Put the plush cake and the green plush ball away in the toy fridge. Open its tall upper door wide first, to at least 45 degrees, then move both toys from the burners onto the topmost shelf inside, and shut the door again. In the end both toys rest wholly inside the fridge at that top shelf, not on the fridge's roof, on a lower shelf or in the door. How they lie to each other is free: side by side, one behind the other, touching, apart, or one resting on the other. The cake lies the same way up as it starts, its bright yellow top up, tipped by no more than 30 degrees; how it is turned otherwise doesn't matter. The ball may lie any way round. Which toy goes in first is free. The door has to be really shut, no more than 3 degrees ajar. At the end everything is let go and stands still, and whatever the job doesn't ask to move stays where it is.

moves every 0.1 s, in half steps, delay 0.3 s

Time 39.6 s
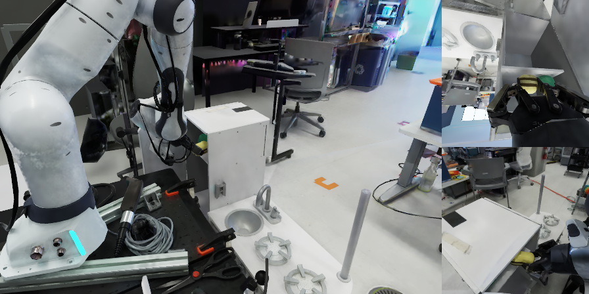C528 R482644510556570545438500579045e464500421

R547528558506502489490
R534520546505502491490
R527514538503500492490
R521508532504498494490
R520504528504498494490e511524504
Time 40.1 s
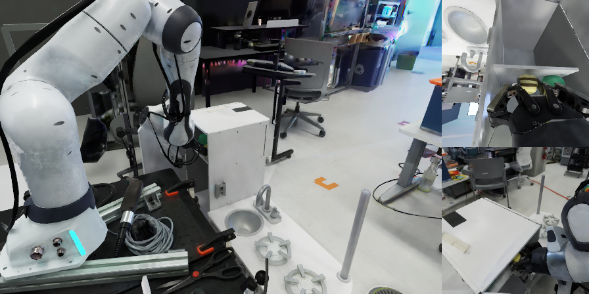C528 R490649518561565544442500581045e467510426

R519502526502496495490
R518502525502496495490
R515504522502498495521
R509504514501498497521
R503504507500500500521
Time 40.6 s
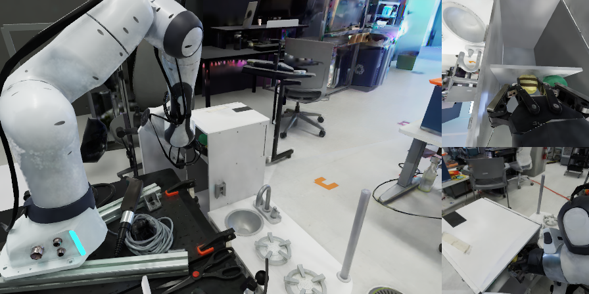C528 R492650520562564545441500581045e468512427

R499502503500500500514
R500498500500500500506
hold
R500498496
R500498496
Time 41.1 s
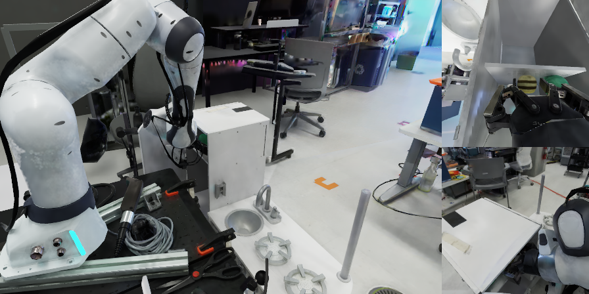C528 R493651523563563546441501581065e469514428

R500498496
R498500496
R497500497
R497500497
R497500497
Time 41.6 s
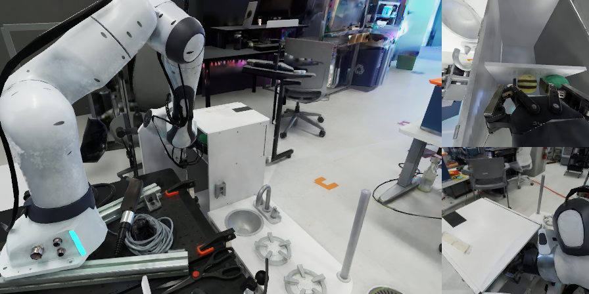C528 R493651522563563546441501581065e469515427

R498500496
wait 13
R486492489
R473486480
R453472465496494502500
R439460453495492503500
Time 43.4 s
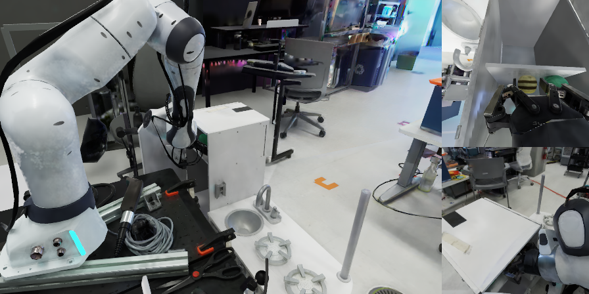C528 R493651522563563545441501581065e469513427

R435440446491488504500
R435428442485484505500
R440414442478478506500
R445404444474474506500
R451390448469472505500
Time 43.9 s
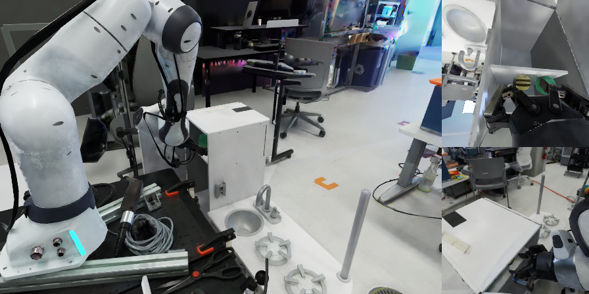C528 R482646516559566547435503576065e466505424

R456378452466472503500
R463370462468478502500
R467364471470482501500
R469364486473490504500
R470366496475498507500
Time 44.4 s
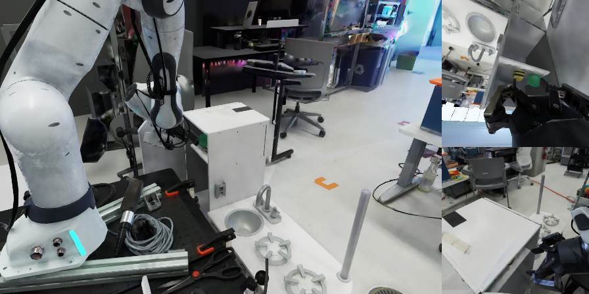C528 R473631508549576544424512564065e457490415

R458370513478502510500
R446376527480502514500
R427386538481500520495
R416396543480498524495
R412418543479496530491
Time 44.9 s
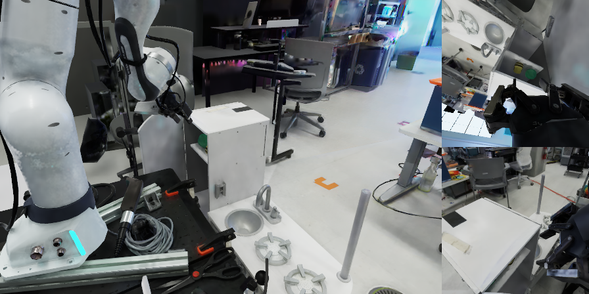C528 R466605509543586529421519559065e441475405

R411438546478494534495
R422476536478496539491
R432506529478498543495
R448542522482498542490
R461566520485500538495
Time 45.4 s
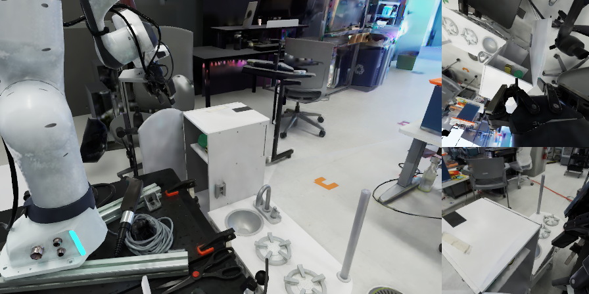C528 R448591514527595517418513555055e433471401

R474574519488500532493
R479572521492502526500
R487556524495500518500
R495542527499500512500
R496524530501500506500
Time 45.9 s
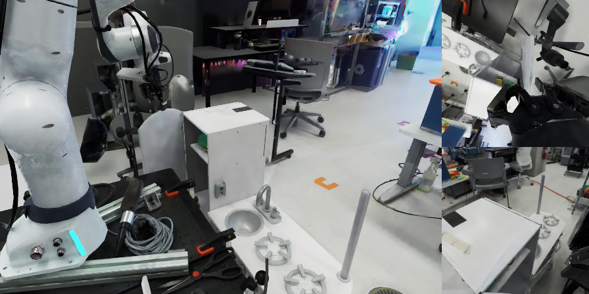C528 R442601513509599508416503555042e440475406

R496510530
R496502530
R496498530
R498496529503502501460
R497498528503502501460
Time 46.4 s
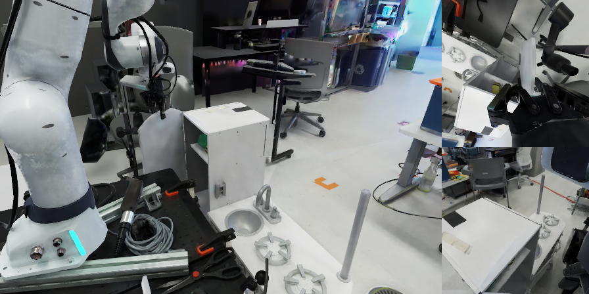C528 R441607513505600506416501554042e446479409

R498498523503502501460
R498502514501502502470
R501502506501502502479
R501502502500502500488
R503502501500502500489
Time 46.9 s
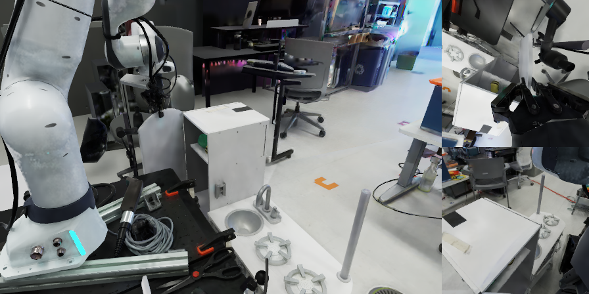C528 R441606516505600507416500554011e446480410

R503502501500502500489
hold
hold
hold
hold
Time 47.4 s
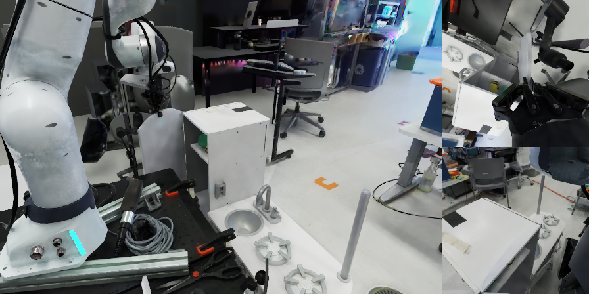C528 R440606516505600507416500554011e447480410

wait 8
R512502497500492500490
R519502493500484500490
R535502486500470500490
R552502480501456502490
R565502479501446502490
R573502482503442503490
R576502487503442503490
R576500493503442503490
R573500501504442505490
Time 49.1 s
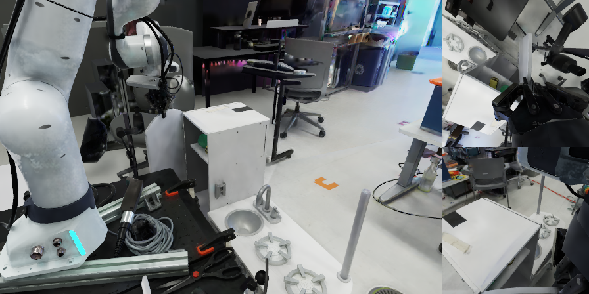C528 R447606513504600506406502534011e450480408

R571500507504442505490e550522484
R568500513504442505490e550526488
R566500518503442505490
R562500524503444505490
R559500528503444505490
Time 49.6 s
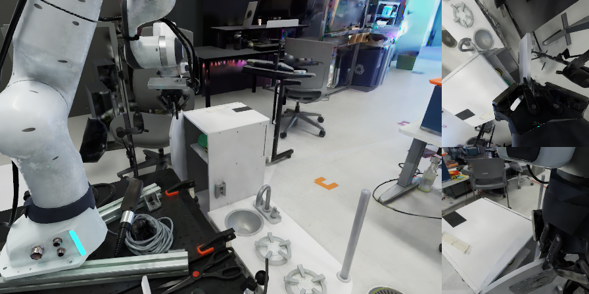C528 R459606511502600507400502502011e456482404

R549500530503450505490
R540500530503454505490
R528500527503462505490
R518500525501468506490
R510500522501476506490
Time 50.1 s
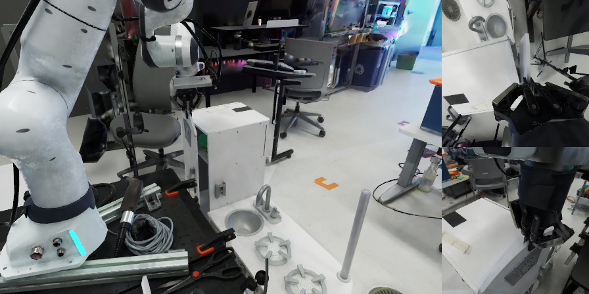C528 R472606514500600507405502469011e463486404

R505500520503480507490
R499500516503486507490
R499500516505488506490
R500500515504490505490
R500500515506490504490
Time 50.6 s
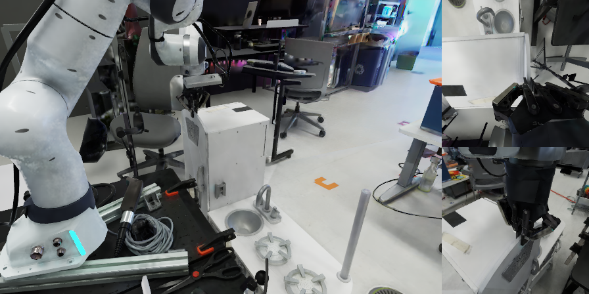C528 R476606516498600505411501455011e467490405

R500500515506492504490
R500500515506492504490
R500500515506492504490
R499500516506492504490
R499500516506492504531
R500500515506492504531
R499500516506492504530
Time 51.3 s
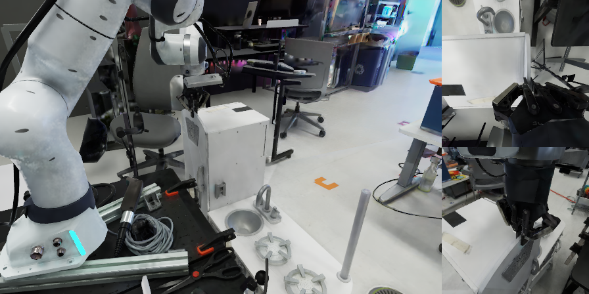C528 R476606516498600505411500454011e467491405

R497496512504494505521
R497492508503494503512
R499490503
R499490498
R499492494
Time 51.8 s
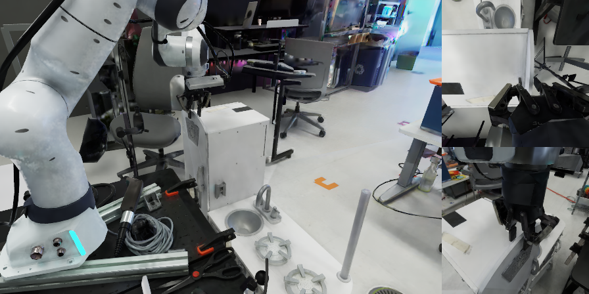C528 R476608518496600507413499451042e469493405

R499496494
R498498492
R498500492
R497500493
R497500493
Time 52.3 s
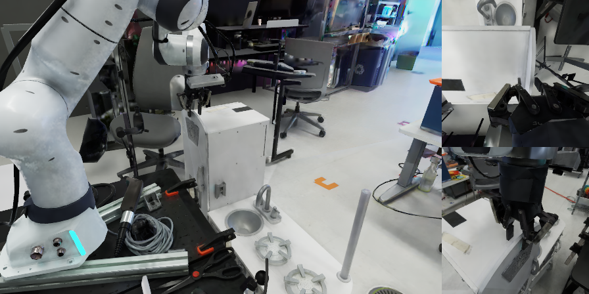C528 R476607519495600508413500450042e470493405

R498480492
R499460494
R501430493
R503408492
R502412490
R505424491
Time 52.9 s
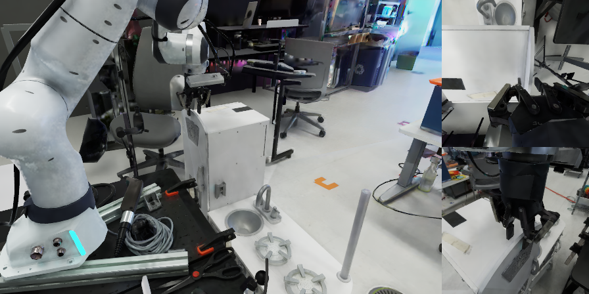C528 R475603519494599509413499450042e469491403

R506452493
R506474495
R505488496
R505494497
R504494500
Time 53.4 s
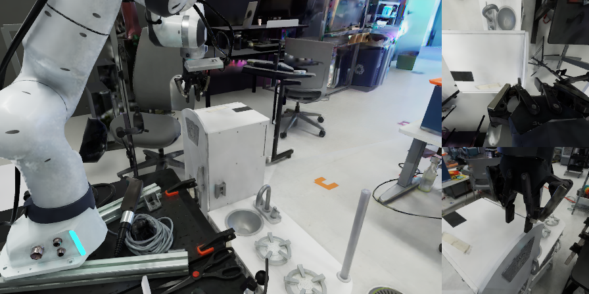C528 R475591518496600509413501450042e465486400

R503494501
R501496502
hold
hold
hold
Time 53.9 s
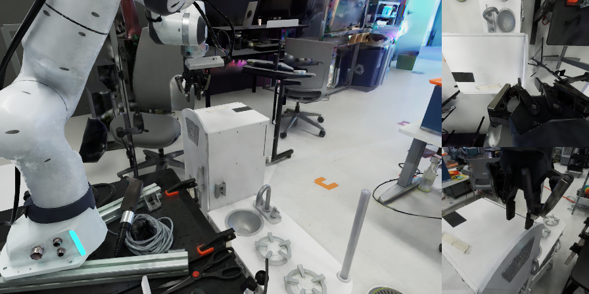C528 R476590517495600507413499450042e464486400

hold
hold
hold
hold
hold
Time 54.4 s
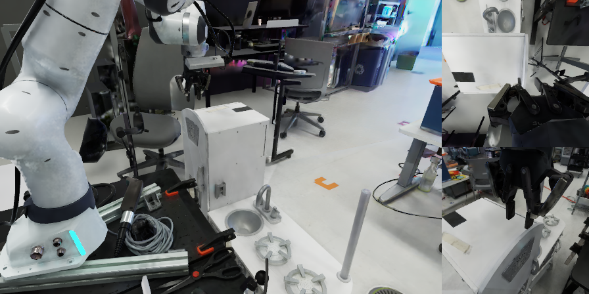C528 R476590517495600507413499450042e464486400

hold
hold
hold
hold
hold
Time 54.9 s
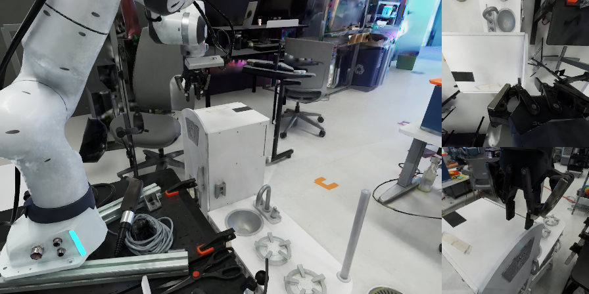C528 R475590518495600507413499450042e464486400

done
